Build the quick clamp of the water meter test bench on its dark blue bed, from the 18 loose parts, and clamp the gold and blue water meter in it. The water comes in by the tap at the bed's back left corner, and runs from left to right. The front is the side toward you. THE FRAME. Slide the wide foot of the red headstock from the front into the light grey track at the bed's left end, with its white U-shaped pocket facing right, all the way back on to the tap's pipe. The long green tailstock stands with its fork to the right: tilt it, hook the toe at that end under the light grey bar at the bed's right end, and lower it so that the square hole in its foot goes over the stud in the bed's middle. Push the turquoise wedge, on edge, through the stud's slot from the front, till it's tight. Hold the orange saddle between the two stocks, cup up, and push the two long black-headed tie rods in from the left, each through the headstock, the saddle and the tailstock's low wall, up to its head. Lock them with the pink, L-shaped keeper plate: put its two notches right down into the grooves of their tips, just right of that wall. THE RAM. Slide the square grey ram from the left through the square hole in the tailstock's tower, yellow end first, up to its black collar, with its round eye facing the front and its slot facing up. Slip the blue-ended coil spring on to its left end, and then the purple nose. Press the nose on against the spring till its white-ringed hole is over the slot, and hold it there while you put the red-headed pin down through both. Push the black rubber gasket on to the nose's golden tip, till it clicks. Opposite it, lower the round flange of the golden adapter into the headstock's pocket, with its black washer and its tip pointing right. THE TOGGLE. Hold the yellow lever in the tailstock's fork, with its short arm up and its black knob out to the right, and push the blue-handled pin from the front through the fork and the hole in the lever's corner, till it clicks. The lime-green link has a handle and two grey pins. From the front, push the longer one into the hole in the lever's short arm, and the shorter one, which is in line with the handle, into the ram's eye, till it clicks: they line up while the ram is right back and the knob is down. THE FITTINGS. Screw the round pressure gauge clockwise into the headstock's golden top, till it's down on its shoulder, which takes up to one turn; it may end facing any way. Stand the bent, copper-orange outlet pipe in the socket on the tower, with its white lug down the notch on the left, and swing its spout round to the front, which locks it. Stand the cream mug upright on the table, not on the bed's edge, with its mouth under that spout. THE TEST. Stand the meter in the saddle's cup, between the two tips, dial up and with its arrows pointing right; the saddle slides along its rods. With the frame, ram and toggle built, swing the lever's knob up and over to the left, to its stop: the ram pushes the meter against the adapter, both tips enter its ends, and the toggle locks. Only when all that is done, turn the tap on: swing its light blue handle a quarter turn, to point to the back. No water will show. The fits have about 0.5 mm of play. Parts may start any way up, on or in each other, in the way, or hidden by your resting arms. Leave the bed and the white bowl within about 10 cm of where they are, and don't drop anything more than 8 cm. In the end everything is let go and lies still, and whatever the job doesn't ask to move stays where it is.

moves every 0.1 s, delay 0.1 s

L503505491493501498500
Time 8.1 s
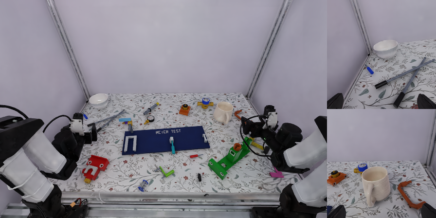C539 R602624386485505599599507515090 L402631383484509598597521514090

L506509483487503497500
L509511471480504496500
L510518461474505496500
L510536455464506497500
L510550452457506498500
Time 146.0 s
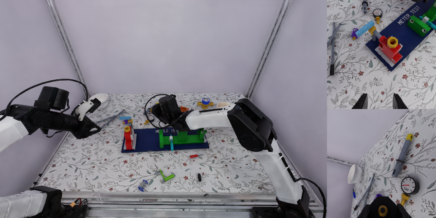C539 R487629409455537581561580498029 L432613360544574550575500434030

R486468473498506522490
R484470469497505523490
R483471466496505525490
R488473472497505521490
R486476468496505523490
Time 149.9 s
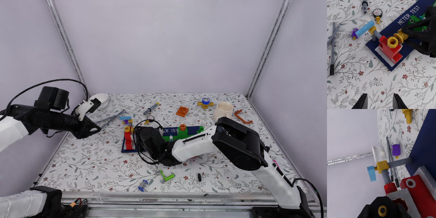C539 R467635378447523581502596474029 L432613360544574550575500434030

R493499500
R494499500
R494499500
R494499500
R495499500
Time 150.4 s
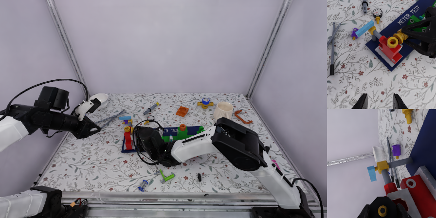C539 R467635378447523582502597474029 L432613360544574550575500434030

R495499500
R498499500
hold
hold
R499498500
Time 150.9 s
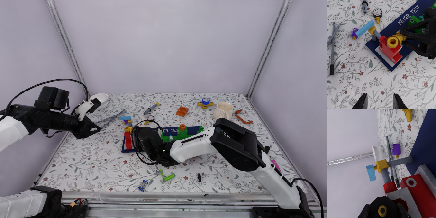C539 R465636378447523582502597474029 L432613360544574550575500434030

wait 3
R499498500
R499498500
hold
R500499500
R500501501
hold
R500502501
R500502501
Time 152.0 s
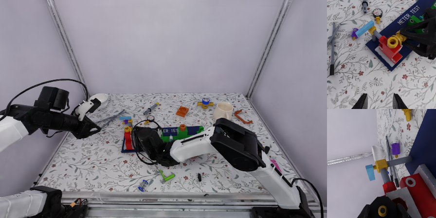C539 R465636378447524581502596473029 L432613360544574550575500434030

R500503501
R500503501
R500503501
R500502501
R500502501
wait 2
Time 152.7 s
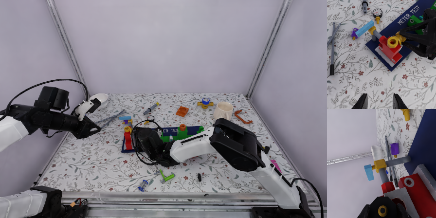C539 R465637378447524581502596473029 L432613360544574550575500434030

hold
hold
hold
hold
hold
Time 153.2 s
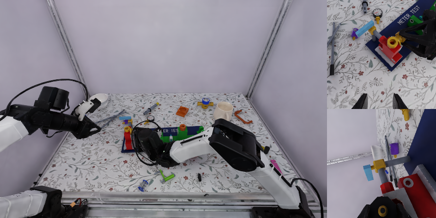C539 R465637378446523581502596474029 L432613360544574550575500434030

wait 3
R502507500500500498490
R503513500499499497490
R503515500499499496490
R503518499499499496490
R502521499499499496490
R503523499498499496490
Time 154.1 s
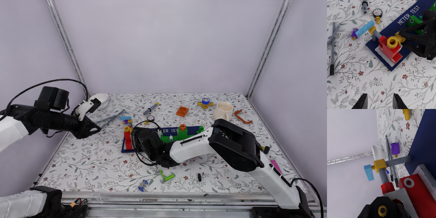C539 R465637378446523581501597474029 L432613360544574550575500434030

R503524498498499496490
R503525499498499495490
R503527499498499495490
R504529499498499494490
R504528499497499494490
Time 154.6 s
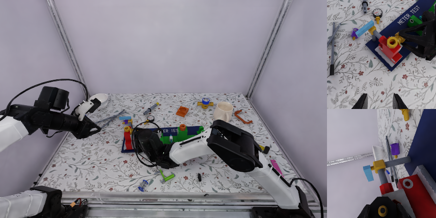C539 R465638378447521582499597475029 L432613360544574550575500434030

R503528499497498493490
R503528499497498493490
R503528499497498493490
R503528499497498493490
R503528499497498493490
R503528499497498493490
R503528499497498493490
R503528499497498493490
R503528499497498493490
R503528499497498493490
R503528499496498492490
R503528499496498492490
R503528499496498492490
R503528499496498492490
R500500500500500500490
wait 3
R500505500500500498490
R501509500500499495490
R501511500500499495490
R501513500500499494490
R504514501500499494490
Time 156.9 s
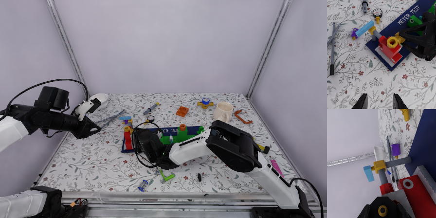C539 R465638378447520583499597476029 L432613360544574550575500434030

R506514502499500494490
R504515499499500494490
R503515496499499494490
R501515496499499494490
R499515496499499494490
R499514499499499494490
R499513503499500494490
R500513505499500495490
R500512505499499495490
R503513505499499495490
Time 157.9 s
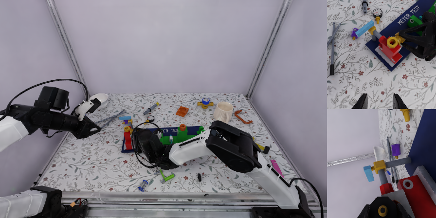C539 R465638378448520583499597476029 L432613360544574550575500434030

R505514505499499495490
R503514502499499495490
R501514500499499495490
R500513499499498495490
R500513499499498495490
R501514499499499495490
R501513499499499495490
R501513499499499495490
R501513499499499495490
R501513499499499495490
R501513499498499495490
R501513499498499495490
R501513499498499496490
R501513499498499496490
R501512499498499496490
R501512499498499496490
R501512499498499496490
R501512499498499496490
R501510499499499496490
R501508500500500497490
R501511500499499496490
R501514500499499495490
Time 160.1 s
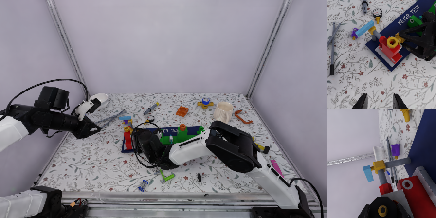C539 R465638378448520583500597477029 L432613360544574550575500434030

R501516499499499494490
R501518499499499494490
R504518501498500494490
R507517502498500495490
R505506499499500497490
